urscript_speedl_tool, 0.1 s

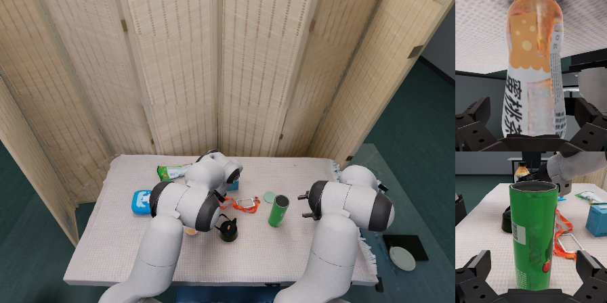R 371 978 556, -97 26 -2, -2 0 100, 85. L -145 1008 523, -64 38 -66, 72 0 -70, 85. Camera 1134, 1 73 68, 100 -2 0

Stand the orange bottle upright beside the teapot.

speedl(in_tool([0.000, 0.000, 0.000, 0.00, 0.00, 0.00]), a=5) # right
rq_move(0) # right
speedl(in_tool([-0.040, 0.001, -0.201, 0.00, 0.00, 0.00]), a=5) # left
rq_move(1) # left
